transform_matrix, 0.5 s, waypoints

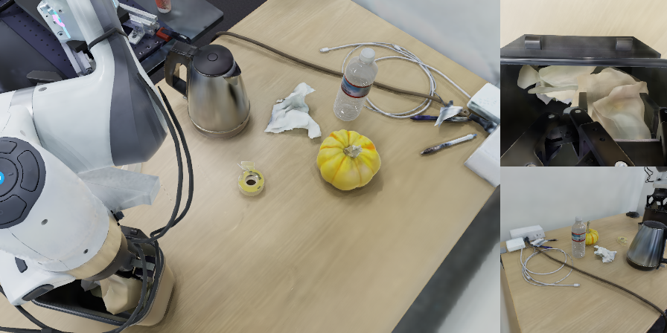R 597 -351 140, -2 0 -100, 87 50 -1, 53. Camera 825 -312 743, -30 34 -89, 75 66 0
matrix: -0.497 0.868 -0.016 0.597 0.868 0.497 0.002 -0.351 0.010 -0.012 -1.000 0.140; gripper: 0.053

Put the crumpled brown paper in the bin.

matrix: -0.497 0.868 -0.016 0.597 0.868 0.497 0.002 -0.351 0.010 -0.013 -1.000 0.140; gripper: 0.067
